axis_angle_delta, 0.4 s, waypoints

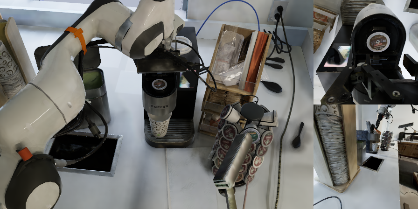R 668 -317 351, 28 3 -96, -13 99 -1, 61. Camera -86 -388 1039, 66 6 -75, 9 -100 0

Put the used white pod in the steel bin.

position: -0.1 -0.9 -1.3; rotation: 0.14 0.85 -0.51 2.9; gripper: 6.2
